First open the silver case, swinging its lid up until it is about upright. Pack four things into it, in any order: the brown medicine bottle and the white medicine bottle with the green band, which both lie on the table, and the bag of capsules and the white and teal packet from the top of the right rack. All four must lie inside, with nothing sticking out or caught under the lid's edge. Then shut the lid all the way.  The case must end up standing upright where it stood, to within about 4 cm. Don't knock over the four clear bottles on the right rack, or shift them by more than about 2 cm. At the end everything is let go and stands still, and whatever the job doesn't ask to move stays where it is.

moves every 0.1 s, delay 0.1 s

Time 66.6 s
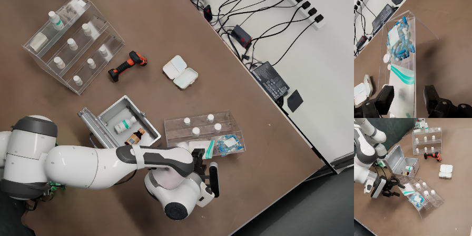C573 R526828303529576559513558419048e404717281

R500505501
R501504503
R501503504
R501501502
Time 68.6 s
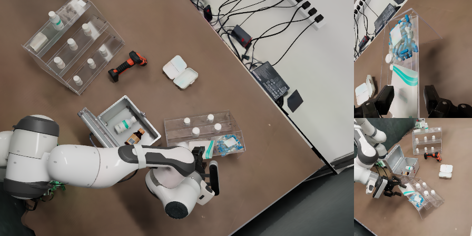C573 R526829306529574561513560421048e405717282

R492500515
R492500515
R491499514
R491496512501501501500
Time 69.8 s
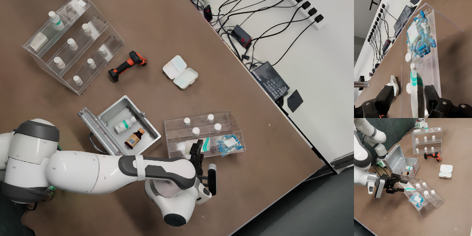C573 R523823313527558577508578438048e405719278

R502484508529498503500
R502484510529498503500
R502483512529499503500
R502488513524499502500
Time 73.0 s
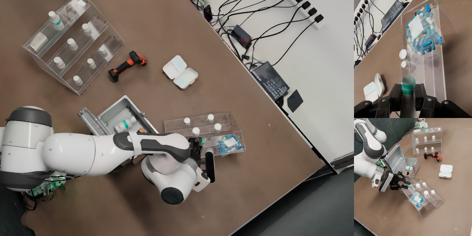C573 R522826317528573562512561422016e401714287

R503500501
R503500501
R503500501
R503500501
R503500501
R503500501
R502500501
R502500501
R502500501
R502500501
R502500501
R502500501
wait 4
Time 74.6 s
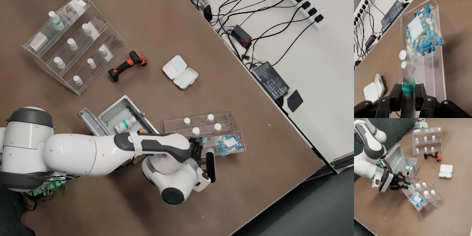C573 R523826317528573562512562422015e402714286

hold
R500493496
R501486492
R500470489
R497455488
R492444487
R488438486
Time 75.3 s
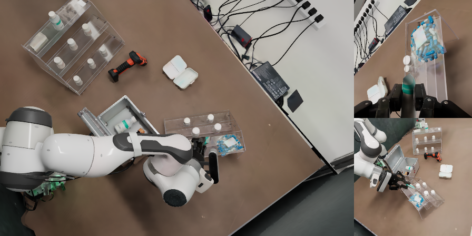C573 R526819316529572563513563423015e401714287

R473449494497497503490
R460463502496494504490
R442483513494490506490
R428498521493487507490
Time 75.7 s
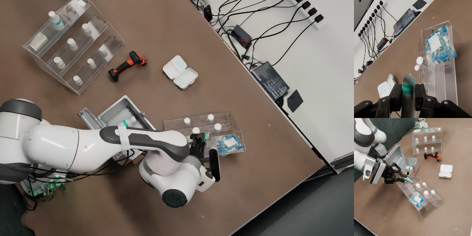C573 R522804317526572564516563424015e394710292

R419508525491485508490
R415511528490484507490
R414512529490483506490
R414511528490483505490
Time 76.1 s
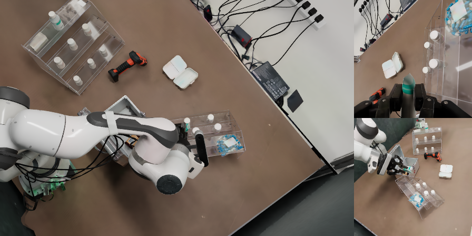C573 R504804327511576564522561424015e386707299

R414511527490483504490
R415512526490483504490
R415512525490483504490
R416512524490483504490
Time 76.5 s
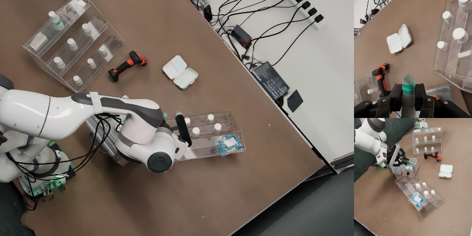C573 R482807338495580560531558425015e375705309

R417512523490483504490
R418512523490482503490
R420513523490482503490
R421513522490483503490
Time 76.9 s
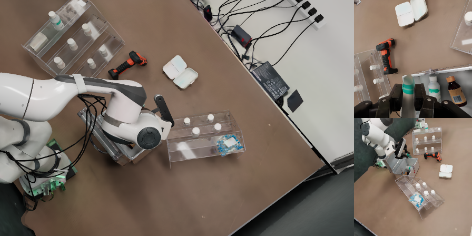C573 R460809349480583552541555427015e363705317

R435521514491486502490
R449528507493489501490
R467537498495494500490
R481544492497497499490
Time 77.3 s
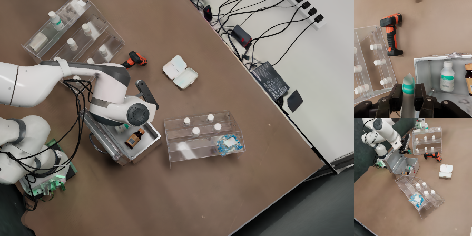C573 R443814357470585543548552430015e354707322

R492548491
R496550493
R498551496
R499551497
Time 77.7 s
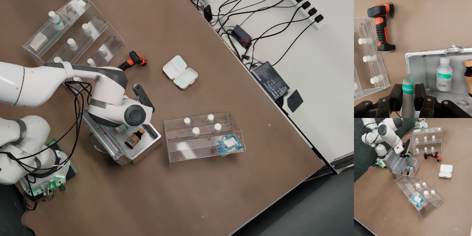C573 R440826355470587540550549429015e356707322

R499551497
R499550497
R499548497
R499546498
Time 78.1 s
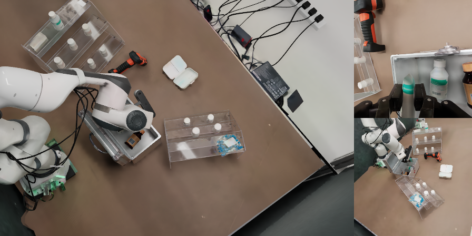C573 R440840355471587539550549428015e366706318

R499540498
R499536497
R498524496
R498515495
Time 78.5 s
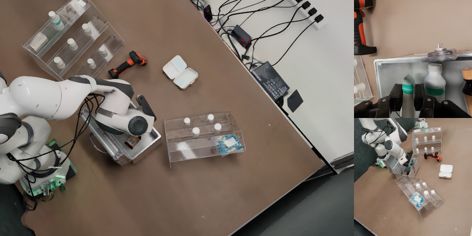C573 R440851356471586541549550429015e377706313

R498508494
R499504493499497498490
R499503493499497498490
R499502493499497498490
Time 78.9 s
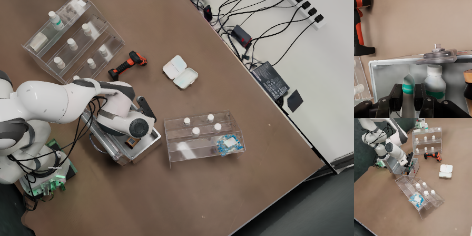C573 R440853356470586542548551429015e381706311

R499502493
R499502494
R498502495
R498501497
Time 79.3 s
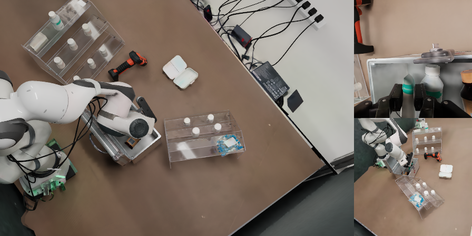C573 R440854355471586541550551430015e381706311

R498500498
hold
hold
R500499499500500500527
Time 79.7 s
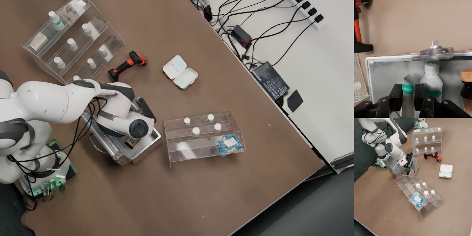C573 R440854355470586541551551430015e381706311

R500499499500500500527
R500499500500500500526
R500499500500500500520
R499499500500500500513
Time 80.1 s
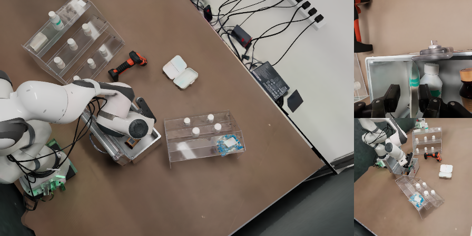C573 R440854354471586541551550430032e381706311

R499500500500500500506
hold
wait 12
R503481500
R505462498
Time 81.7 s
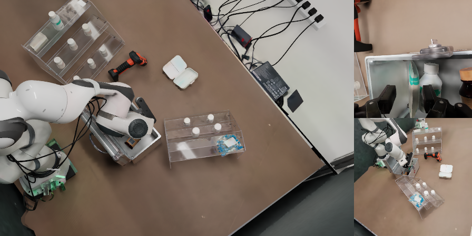C573 R439854354471587541551550430042e379706312

R509444496
R513433494
R513430493
R511430493
